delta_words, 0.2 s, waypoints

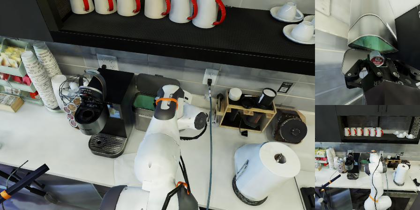R 19 777 699, -43 50 75, -87 0 -49, 49. Camera 1029, 1 76 65, 100 -1 0

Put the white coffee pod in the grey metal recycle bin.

R near 2 tipaway 0 open 23
